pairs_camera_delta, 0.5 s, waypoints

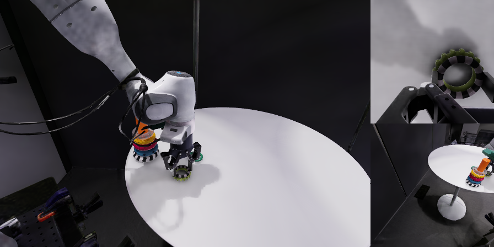R -11 167 677, 1 88 48, 90 -22 38, 60. Camera 494, -2 -88 -48

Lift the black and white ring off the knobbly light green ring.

position x=+0 y=+5 z=-69 rotation rx=-0.1 ry=+0.0 rz=+0.1 grip=-41
